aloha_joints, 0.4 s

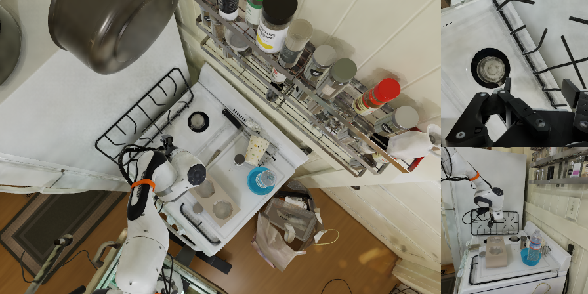R joints -11 5 34 -133 54 144 23, 500 288 170, 8 58 -81, 68 56 47, 70. Camera 453 -11 1422, 13 8 -99, 52 -85 0
[-0.195, 0.081, 0.586, -2.328, 0.940, 2.514, 0.404, 0.81]

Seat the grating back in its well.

[-0.208, 0.303, 0.597, -2.118, 1.194, 2.475, 0.386, 0.83]
